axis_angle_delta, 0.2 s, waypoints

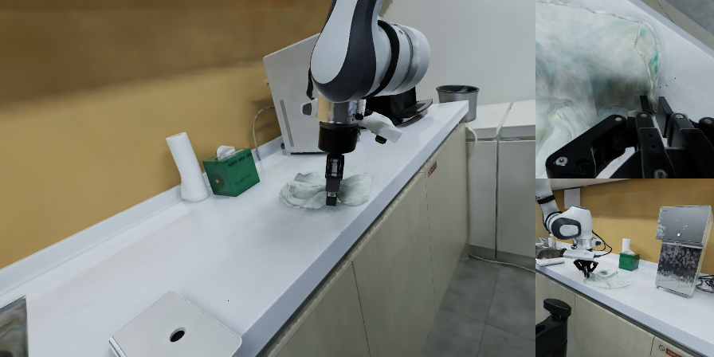R 516 28 24, 23 12 -97, -50 86 -1, 9. Camera 191 450 281, 73 -60 -32, -68 -69 -26

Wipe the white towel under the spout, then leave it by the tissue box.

position: -1.4 -6.9 0.2; rotation: 0.36 0.32 0.88 0.9; gripper: 0.0
